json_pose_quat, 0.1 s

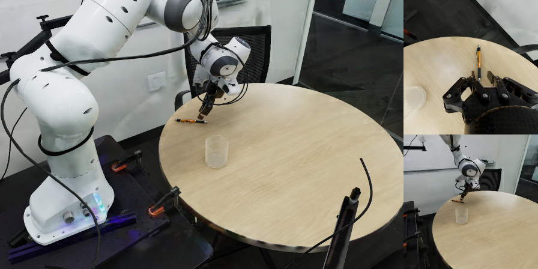R 568 211 50, -30 30 -90, 71 70 0, 44. Camera -130 -640 815, 50 60 -62, 77 -64 0
{"arm": {"position": [0.568, 0.211, 0.050], "rotation": [0.203, -0.379, -0.899, -0.084], "gripper": 0.044}}

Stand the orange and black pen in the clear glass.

{"arm": {"position": [0.568, 0.213, 0.033], "rotation": [0.200, -0.375, -0.901, -0.082], "gripper": 0.045}}
